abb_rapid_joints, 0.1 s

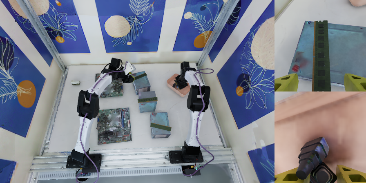R joints -5 137 114 -52 -1 61, 519 -357 23, 23 -1 -97, -89 -40 -21, 27. L joints -20 137 119 -29 34 34, 543 6 133, 34 -71 -62, -91 -41 -4, 46. Camera -131 5 1002, 53 -3 -85, -4 -100 1
T_ROB_R: MoveAbsJ [-5.5,137.2,113.5,-52.1,-0.5,61.3], vmax, fine, tool0;
T_ROB_R: g_MoveTo 26.8;
T_ROB_L: MoveAbsJ [-20.1,136.9,119.4,-29.1,33.7,34.1], vmax, fine, tool0;
T_ROB_L: g_MoveTo 46.0;

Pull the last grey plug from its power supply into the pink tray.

T_ROB_R: MoveAbsJ [-5.8,136.0,112.9,-52.4,0.0,61.1], vmax, fine, tool0;
T_ROB_R: g_MoveTo 0.0;
T_ROB_L: MoveAbsJ [-20.1,137.5,119.9,-30.1,33.5,34.1], vmax, fine, tool0;
T_ROB_L: g_MoveTo 45.9;
